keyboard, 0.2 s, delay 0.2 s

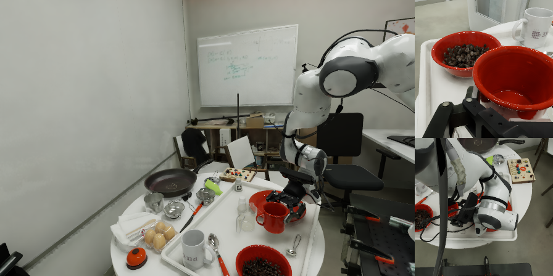R 229 489 649, -74 37 -57, -61 -1 79, 81. Camera 595, -1 26 97, 100 5 0

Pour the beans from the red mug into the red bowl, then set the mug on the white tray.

> x40
